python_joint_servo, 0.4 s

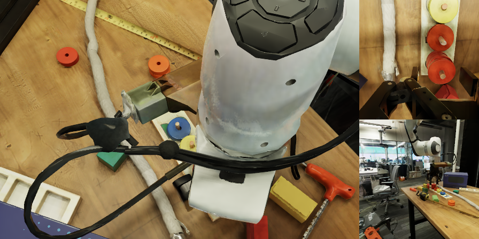R joints 4 25 10 -109 -4 135 -54, 613 149 56, 1 1 -100, -94 33 -1, 56. Camera 777 203 560, -36 -29 -88, -66 75 2
arm.servo_j([0.063, 0.437, 0.183, -1.909, -0.078, 2.348, -0.948])
arm.gripper.move(0.056)

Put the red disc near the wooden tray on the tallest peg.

arm.servo_j([0.031, 0.371, 0.194, -1.917, -0.062, 2.276, -1.044])
